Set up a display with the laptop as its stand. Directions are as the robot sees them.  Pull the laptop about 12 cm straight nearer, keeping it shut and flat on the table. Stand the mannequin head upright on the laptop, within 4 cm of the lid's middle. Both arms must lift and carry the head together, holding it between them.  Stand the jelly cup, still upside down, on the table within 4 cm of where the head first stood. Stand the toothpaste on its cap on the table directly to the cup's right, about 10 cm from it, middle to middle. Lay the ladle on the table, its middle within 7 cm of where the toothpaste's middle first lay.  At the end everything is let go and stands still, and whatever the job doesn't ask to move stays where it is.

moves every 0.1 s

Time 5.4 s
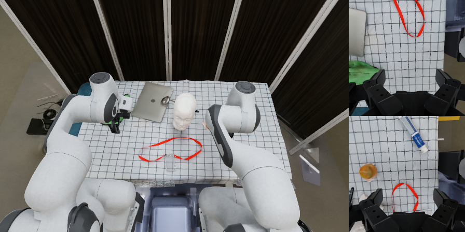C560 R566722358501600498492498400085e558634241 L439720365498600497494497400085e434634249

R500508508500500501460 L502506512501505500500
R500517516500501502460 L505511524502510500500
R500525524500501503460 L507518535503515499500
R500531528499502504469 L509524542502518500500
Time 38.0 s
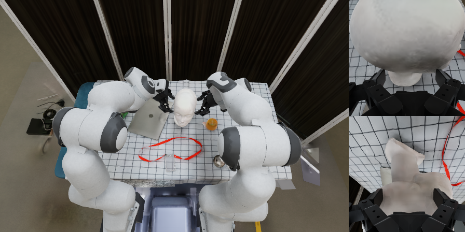C560 R534744409437577514483504401085e561631302 L504745411563577495490501401085e443634316

R450471503495496501500 L478469506498504500500
R441482505495496501500 L468479509497504500500
R436490507495496502500 L463487510497504500500
R448496506495497501500 L476492508497504499500
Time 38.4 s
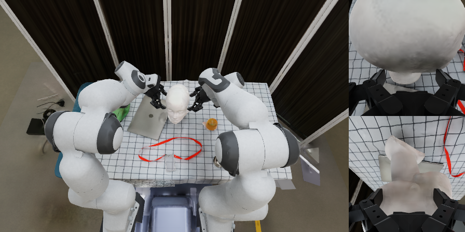C560 R524738410437576513485503401085e560630299 L494740413563578494490500401085e440633313

R448501508495497501500 L476494511498504499500
R446504511495498502500 L474495514499504499500
R453505510495498502500 L480495513500504499500
R447505512495498502500 L475495516500505499500
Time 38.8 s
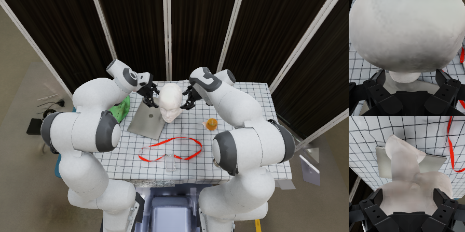C560 R514737412437577512485503401085e558631301 L484739414562578493491499400085e438633314

R443505513495498502500 L471497517500505499500
R450504512496499502500 L478497516500505499500
R446504513496499502500 L474499517499505499500
R443504514496499502500 L471500518499505499500
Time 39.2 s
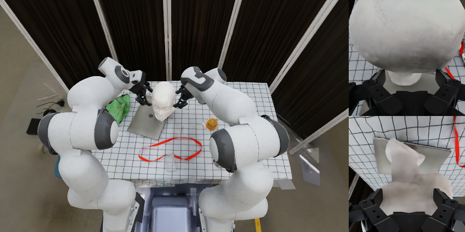C560 R504738415437577511486503401085e556632305 L474738417562578494492499400085e436633314

R450503512496499503500 L478501516499506499500
R445503513496498503500 L474501517499506499500
R442503514495499503500 L470501518499506499500
R449503512496499502500 L478501516499505499500
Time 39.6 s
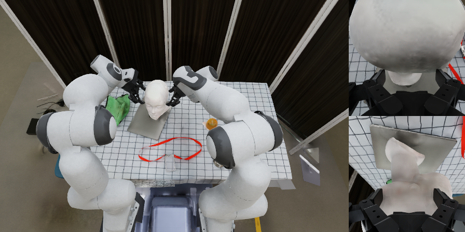C560 R493737418436576511486502401085e554634309 L463738420561579494491499400085e434634317

R448508512496499502500 L477505516499505499500
R450512512496498502500 L478509516499505499500
R457512509496498502500 L485509514499506498500
R464518507496498501500 L492515512499506498500
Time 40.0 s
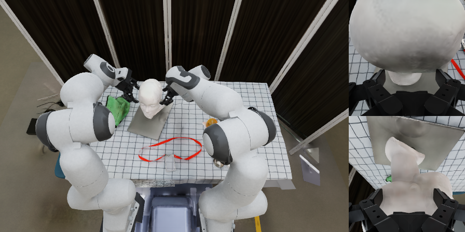C560 R486739420436576511486501401085e552636313 L455739422561579494492499400085e432635320

R471522505496498501500 L499519510499506498500
R476519504496499501500 L504517508499506499500
R478519504497499501500 L506518507499505499500
R478517504497498501500 L507516508500505499500
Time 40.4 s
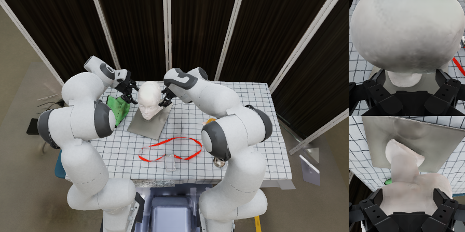C560 R484744420436576509485500401085e551639316 L453744423561578492491497400085e431637323

R478514504498498502500 L507515508501505499500
R478513504498498502500 L507514508501505499500
R479512505499498502500 L507514508501505498500
R479510505499498502500 L508513508501504498500
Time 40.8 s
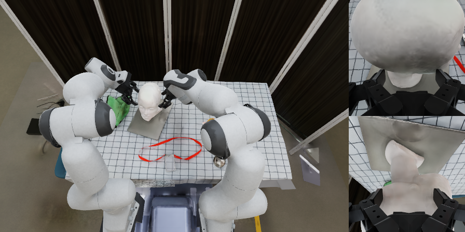C560 R483747420436577509485499401085e551639318 L453746423561579491490497401085e431638324

R480510505500498502500 L508513508501504498500
R480511506500498502500 L509513508501504498500
R480510506500498502500 L509512508501504498500
R481508505499498502500 L510509508502504498500
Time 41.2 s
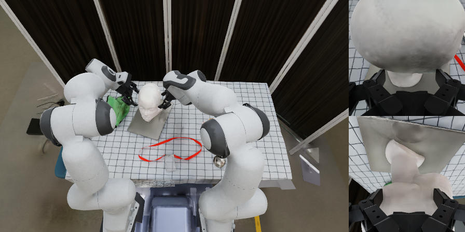C560 R483749420436577509485499401085e551640319 L453749423561579491490496401085e431639326

R481507505499497502500 L509508507502504498500
R481506505499497502500 L509507507501504498500
R481506504499497502500 L509507507501504498500
R481506504499498502500 L509507507501504498500
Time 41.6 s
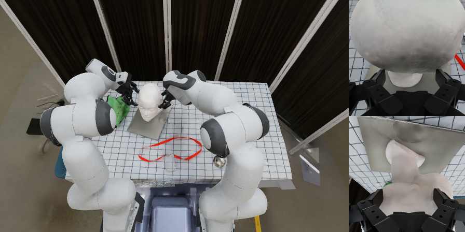C560 R483750421436577509485499401085e551640319 L453749423561579491490497401085e431639326

R482505504499498502500 L509507507501504498500
R482505503499498502500 L510507506501504498500
R483505503499498502500 L510507506501504498500
R488504502 L505505504501503498500
R494503501499499501500 L500503503500502499500
R499502500 L492501503500501500500
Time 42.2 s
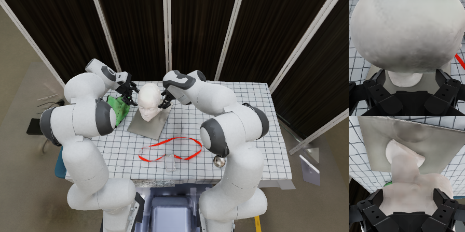C560 R483750421436576509485499401085e551641320 L452749423561579492491497400085e431639326

R505501499500500500500 L484500502500500500500
R516500498 L469499503
R527500497 L457498505
R532500496 L456498505
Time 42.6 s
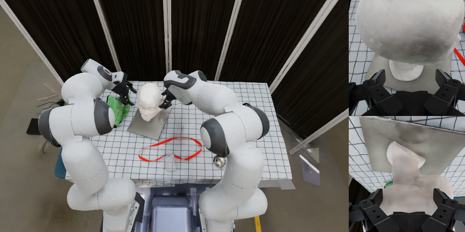C560 R485750421436576510485500401085e551640320 L445748424561579494494497400085e430639325

R542500492 L463485501500504500500
R548498487499499500500 L471474498499506500500
R548497484 L479468497499507500500
R547498478498496500500 L489459494500507501500
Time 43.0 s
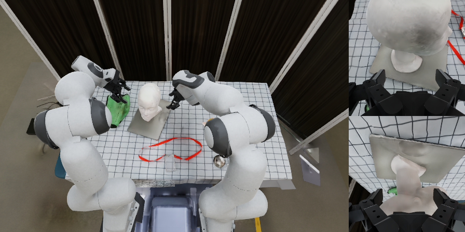C560 R495751421437577510485501401085e554639318 L438743424561579494494498400085e428638325

R545499474498495501500 L496455491500506501500
R543500471498494501500 L502452488499505502500
R534499475498495500500 L502463489498504502500
R534500474499495500500 L508465490498503503500
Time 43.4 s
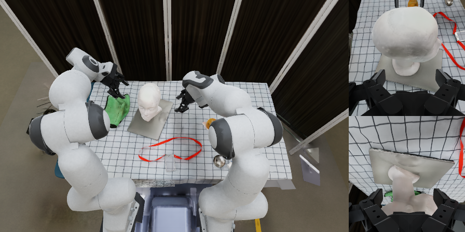C560 R507753416436576507489500401085e557637315 L439728423561579495491500400085e429635318

R535500472499494500500 L514466491497503504500
R540502468499493500500 L520464491497503505500
R534501473498494500500 L516472492497504505500
R536501472498494499500 L522475494498503507500
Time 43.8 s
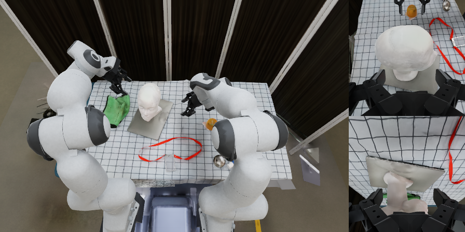C560 R515754411435576505493501400085e559636313 L444720422560580494490500401085e430633313

R537501470498493499500 L527478496498503508500
R541502467498492499500 L534479497498502509500
R534501472498493499500 L526484499499502508500
R536501471498493499500 L528488502499501509500
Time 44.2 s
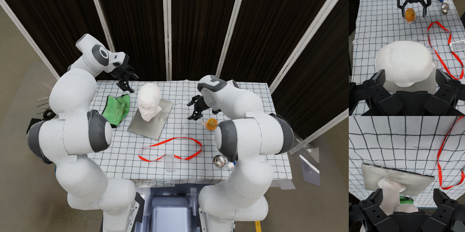C560 R524756405435576501499501400085e561635310 L455712420555583493488499401085e433631309

R537501470498493499500 L530492505500501511500
R540502467498492499500 L535493507500500512500
R534501471498494499500 L528495506500501510500
R535501471498493500500 L531496507500501510500
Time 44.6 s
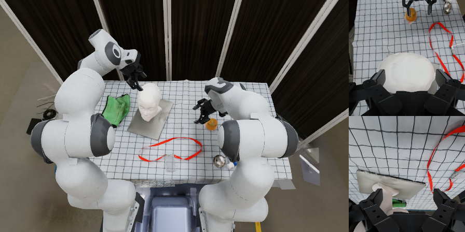C560 R533758399435576498504501400085e563634309 L466710421548587493488499401085e436631308

R536501469498493500500 L531497508500500511500
R540502467498492499500 L536498509501500512500
R533501472498494499500 L528499508501500510500
R534501471498494499500 L531501508501500510500
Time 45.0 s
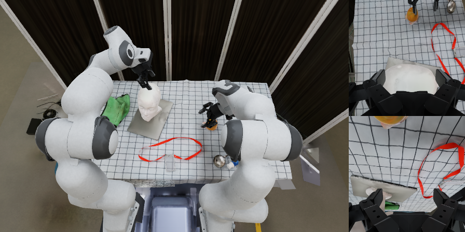C560 R542760393436576495509501400085e565634307 L477709421541591494489499401085e438631307

R535501469498493500500 L532503509500500510500
R539501466498492500500 L537505510500500511500
R533500471498494500500 L530505510500500510500
R535500471498494500500 L532509511500500510500
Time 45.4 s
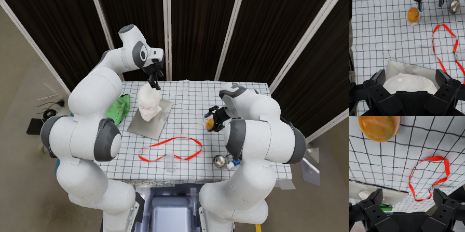C560 R551761388436576492515501401085e568633307 L488708421534594495489499401085e441631308

R536501470498493499500 L533512511501500510500
R539501467498492499500 L538515511501500511500
R532500471498494500500 L531513511500500509500
R533500470498494500500 L533516509500500509500
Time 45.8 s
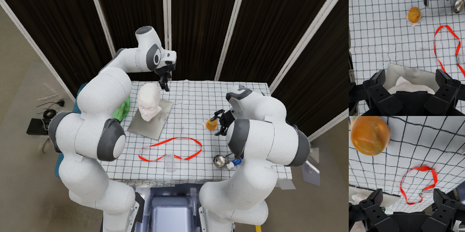C560 R560763382437577488520502402085e570633306 L499711420527596496490498401085e444632310

R535501469498493500500 L533519509501500509500
R539502466497492500500 L536522508501500510500
R532501471497494500500 L529518508501500509500
R533502471497494500500 L530521506501500509500
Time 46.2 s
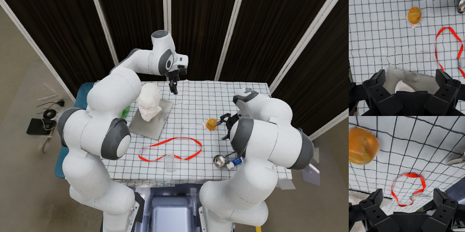C560 R569764376438577485525502403085e572633305 L510716419520598496490498401085e447634313

R535503470497493500500 L531524506501499509500
R538505468497492500500 L534528505501499509500
R532504473497494500500 L528523506501500507500
R534505472497494501500 L529526505501500507500
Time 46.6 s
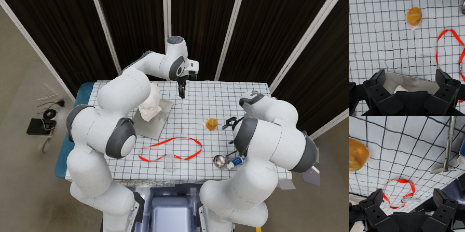C560 R578765370439577482531502405085e574634305 L519722416514599497490498400085e451635316

R535506471497493501500 L528528504501500508500
R539508468496492500500 L531531503501500509500
R533506474496494500500 L526526504501500507500
R535506474496494501500 L529528504501500507500
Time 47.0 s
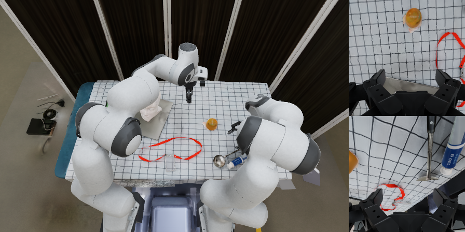C560 R586767364441578480535503406085e576634305 L526728414509600497491498400085e455638319

R537505474496494501500 L530529504501500507500
R541506472496493501500 L533532503502499508500
R535504477496494501500 L527527505501500507500
R535505477496494501500 L529528504501500507500
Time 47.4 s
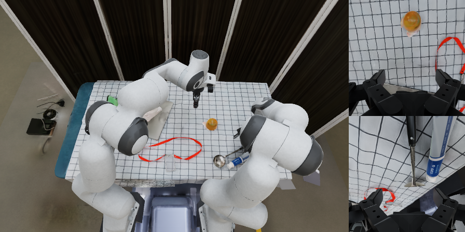C560 R594769358442578477540503408085e579635305 L535735411504600498491498400085e460641322

R536505477496493501500 L530529504501500507500
R538505475496493500500 L533532503502499508500
R532504479496494501500 L527527504502500507500
R528503481496496501500 L529529504501500507500
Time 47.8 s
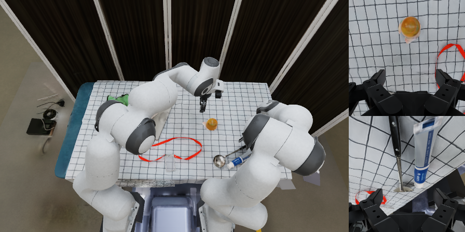C560 R602771353443578474545503411085e581636306 L545743407498600499491499400085e467646325

R525502483495496501500 L530530504501500508500
R524501483495496501500 L533533504501499509500
R520500485495496501500 L525528505501499508500
R516500488496497501500 L527530504501499509500
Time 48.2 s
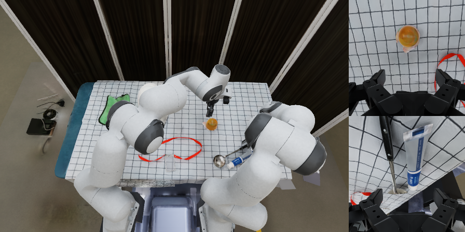C560 R606771351444578473547503412085e583637307 L554750405494600500491499400085e473652328

R513499490496498501500 L527530504501499509500
R511499490496498500500 L530532503501499510500
R510498491495498500500 L524527505501500509500
R510498491495499500500 L521530507502500508500
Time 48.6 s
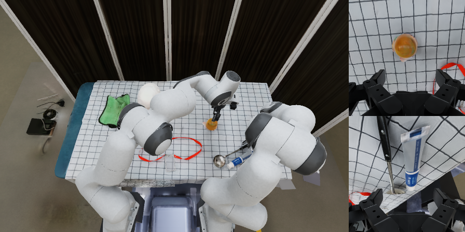C560 R607771350444578472548503412085e583637307 L562756402489599500492499400085e480658329

R509499493496499500500 L516531509502499508500
R506500496 L513530510502499507500
R503500498 L511529509501499507500
L509525509501499506500
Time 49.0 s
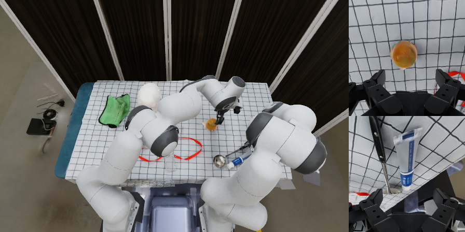C560 R609771348444577469549500413085e584638308 L567764400486599500492499400085e485665331

L505519510501499506500
L502516511502500505500
L499514512502500505500
L497514511502500504500
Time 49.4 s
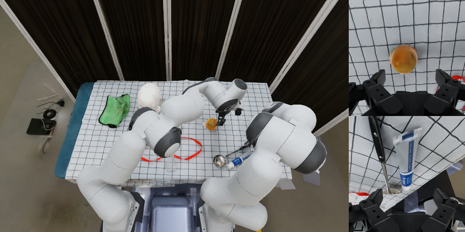C560 R609771348444577469549500413085e584638308 L569768400484599500492499400085e488669332

L497515511501499504500
L497516510501499504500
L498517510502500504500
L498515510502500504500
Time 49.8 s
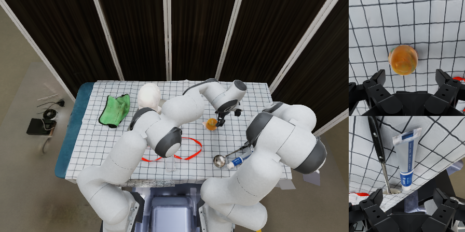C560 R609771348444577469548500413085e584638308 L569770400484599500492498400085e488670332

L498512510502500503500
L499509511502500503500
L499507511502500503500
L499507512502500503500
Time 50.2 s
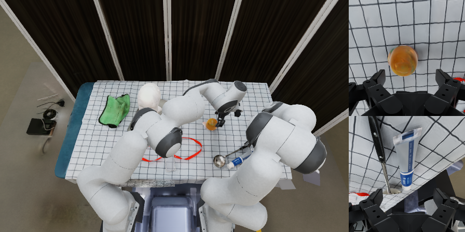C560 R609771348444577468549500413085e584638308 L569771400483599500492498400085e489671332

L498507511502500503500
L498507509501500503500
L499504505
L500501503
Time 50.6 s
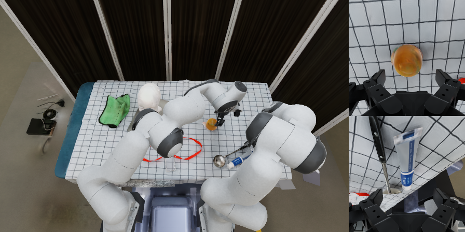C560 R609771348444577468549500413085e584638308 L569774403481598501492499400085e490674333

hold
L500497500
L499498499
L498499499
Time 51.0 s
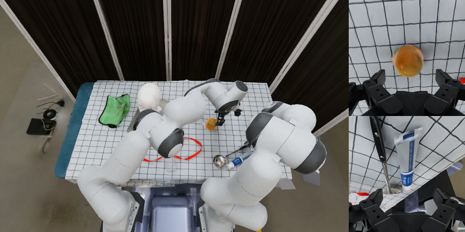C560 R609771348444577469549500413085e584638308 L569773403480598501492499400085e490675333

L498500499
L498500499
L498500498
L499500498
L499500498
L499500498
L499500498
L499500498
L499500498
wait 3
L500498500
L500498500
R496511497500500500469 L499507500
